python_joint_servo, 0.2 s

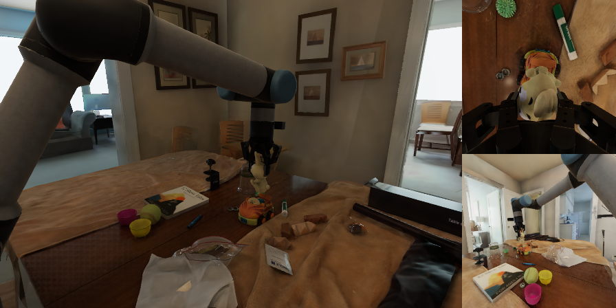R joints -185 -58 73 -99 -93 -20, 685 57 160, -11 -4 -99, 25 -97 1, 40. Camera 116 -452 419, 64 72 -26, 75 -66 -1
arm.servo_j([-3.236, -1.014, 1.280, -1.731, -1.621, -0.344])
arm.gripper.move(0.040)

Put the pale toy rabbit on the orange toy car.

arm.servo_j([-3.238, -1.005, 1.276, -1.732, -1.622, -0.343])
arm.gripper.move(0.000)
